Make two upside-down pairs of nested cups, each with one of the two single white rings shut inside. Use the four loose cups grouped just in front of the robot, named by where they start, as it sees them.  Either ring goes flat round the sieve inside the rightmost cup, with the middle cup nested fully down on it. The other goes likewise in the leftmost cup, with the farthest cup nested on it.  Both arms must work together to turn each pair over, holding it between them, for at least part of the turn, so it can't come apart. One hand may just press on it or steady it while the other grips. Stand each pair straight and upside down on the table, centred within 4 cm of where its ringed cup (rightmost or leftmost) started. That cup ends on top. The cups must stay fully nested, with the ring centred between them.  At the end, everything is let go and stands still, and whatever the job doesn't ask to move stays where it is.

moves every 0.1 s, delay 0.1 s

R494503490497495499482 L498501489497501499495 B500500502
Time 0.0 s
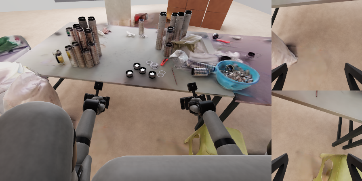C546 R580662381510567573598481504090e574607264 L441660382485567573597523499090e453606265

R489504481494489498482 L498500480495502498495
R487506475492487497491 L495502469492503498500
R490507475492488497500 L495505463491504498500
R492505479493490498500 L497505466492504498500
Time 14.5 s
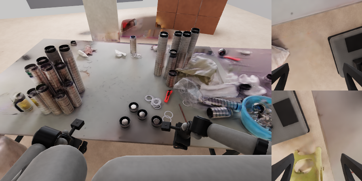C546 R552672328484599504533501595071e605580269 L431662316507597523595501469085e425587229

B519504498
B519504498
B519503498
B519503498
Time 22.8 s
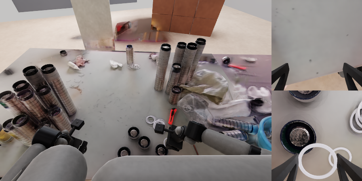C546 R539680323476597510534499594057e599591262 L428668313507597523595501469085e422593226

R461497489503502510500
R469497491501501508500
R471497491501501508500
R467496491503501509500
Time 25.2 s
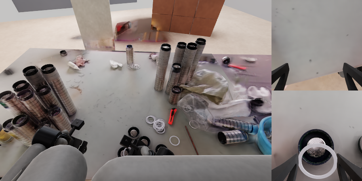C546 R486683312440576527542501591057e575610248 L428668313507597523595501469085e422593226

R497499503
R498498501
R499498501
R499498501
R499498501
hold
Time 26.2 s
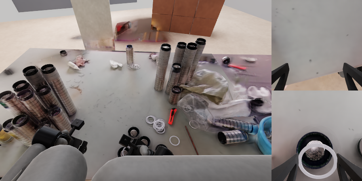C546 R485683313440575527542500591057e574610249 L428668313507597523595501469085e422593226

R488503501
R485504501
R486504501
R493506501
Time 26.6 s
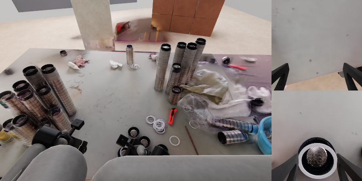C546 R481684314440576527542500591057e571611250 L428668313507597523595501469085e422593227

R498508500 Le495495502
R500506500500501500514 Le495495502
R500503500500501500511
R500500502500501501507
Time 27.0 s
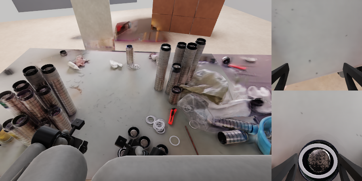C546 R480686313440575526541501591063e569612250 L429667313507597523595501469085e421592227

hold
R502501500
R501501499
R505490500499501499506
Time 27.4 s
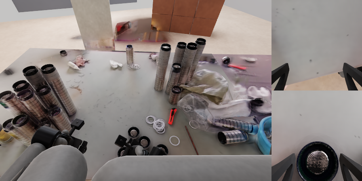C546 R480686314439575527541500591067e569612251 L428668313507597523595501469085e421592227

R508479500499500499506
R520482505498503497500 L507501504500504500500
R531494507495506495500 L514502508500508500500
R537499509494508493500 L518501510501510500500
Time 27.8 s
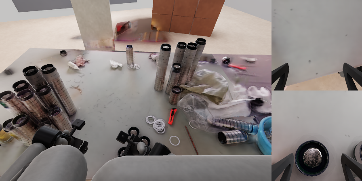C546 R484679316442576528544501590072e573611250 L431669313508597522594500466085e420591228

R539500511494508493500 L516499514502511500500
R536498510495507494500 L521501515501513500500
R536499510495507494500 L522501513500513500500
R536500509495507494500 L520499516501513500500
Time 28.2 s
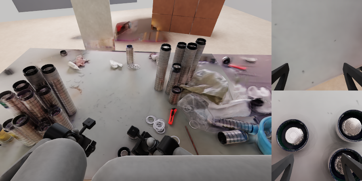C546 R499680320452583527554503584072e577609250 L440670317513597521587499451085e417588235

R536499510495507494500 L521499517502514500500
R536499510495507494500 L522499516502513500500
R536498510495507494500 L522499517501513500500e497492527
R536498509494507494500 L524499518501513500500e500493527
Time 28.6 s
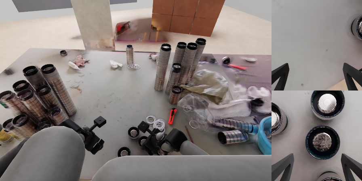C546 R513680324462589526563503578072e581608251 L449672321517597519577499436085e415586243

R535498509494506494500 L524497520502513499500
R535499510494506494500 L524496521503513499500
R535499509494507494500 L526498519502513499500
R536500509494507494500 L527499517502513499500
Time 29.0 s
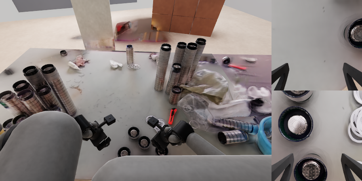C546 R527680328473594523570503571072e583607253 L458673326520597515564499423085e416584253

R536500508494507495500 L527499519502513499500
R537500508494507494500 L527499518502513499500
R536499508494507494500 L528498517501513498500
R532505509495507495500 L531499518501515498500
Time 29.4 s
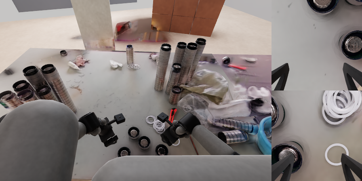C546 R542680332483597518577502564072e585605256 L468674331524596512549499413085e420585260

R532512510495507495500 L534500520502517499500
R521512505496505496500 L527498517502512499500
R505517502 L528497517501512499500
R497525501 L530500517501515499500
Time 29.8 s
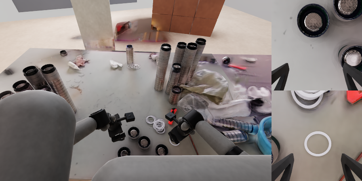C546 R553685334491599513582500557072e585604260 L478675336527596508531499405085e424586267

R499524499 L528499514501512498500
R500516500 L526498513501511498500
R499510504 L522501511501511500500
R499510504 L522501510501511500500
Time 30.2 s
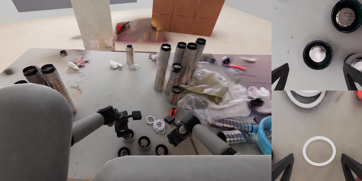C546 R553693334490599512582501557072e582606261 L487676341529596504515499401085e429587274

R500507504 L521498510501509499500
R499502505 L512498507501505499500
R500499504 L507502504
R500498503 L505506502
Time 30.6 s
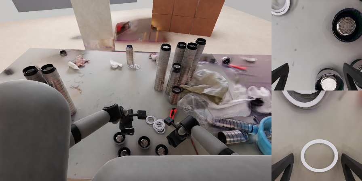C546 R553696334490599512582501557072e581606262 L492677344530595502506500400085e433588277

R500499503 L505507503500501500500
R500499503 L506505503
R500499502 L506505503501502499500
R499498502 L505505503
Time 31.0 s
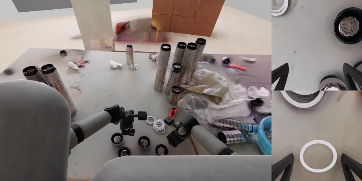C546 R553696334491599513582501557072e581606262 L493680344530595501504500400085e435589278

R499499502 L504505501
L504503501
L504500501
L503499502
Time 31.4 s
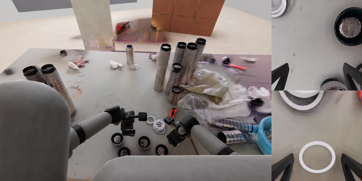C546 R553696335491599513582500557072e581606262 L494681344530595501503500400085e436590278

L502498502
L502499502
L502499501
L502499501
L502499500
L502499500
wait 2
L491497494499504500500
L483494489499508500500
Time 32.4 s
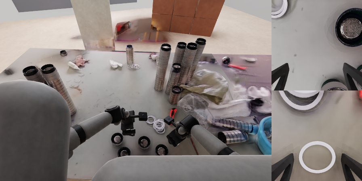C546 R553696335491599513582500557072e581606262 L494681345531595501502501400085e436590278

L470492484499512501500
L463493482499513502500
L468493486499510501500
L473494487499509501500
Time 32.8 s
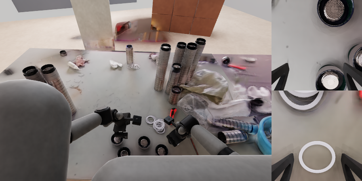C546 R553696335491599513582500557072e581606262 L485679339530595497487501401085e429585276

L478495488500509500500
L479495490500508501500
L481496492500506501500
L487496494499505500500
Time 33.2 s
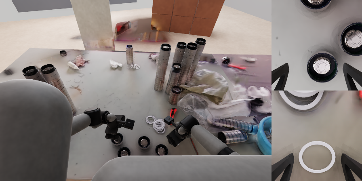C546 R553696335491599513582500557072e581606262 L477678335530595494476501403085e424580274

L492501497
L494505499
L494507500
L494507500
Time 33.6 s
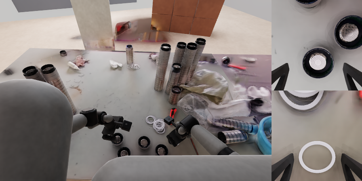C546 R553696335491599513582500557072e581606262 L474678334529595492473500404085e422579273

L498507499
L498508498
L498505499
L499502500
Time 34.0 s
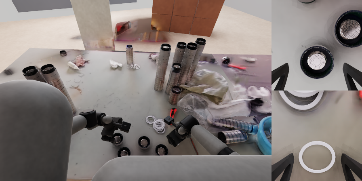C546 R553696335491599513582500557072e581606262 L473681333529595491472500404085e423580273

hold
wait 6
R500502498 L498508500501499500500
R500505496 L497517500502497500500
R500506496 L498522497
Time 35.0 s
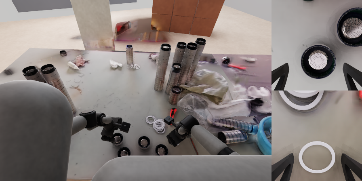C546 R553696335490599514582500557072e581606262 L472683334529595493474501404085e424581273

R500507495 L502522494
R500504497500500500479 L503512498499500499475
R501502499501500499479 L503503500500500500475
R500501498500500500488 L502499501500500500486
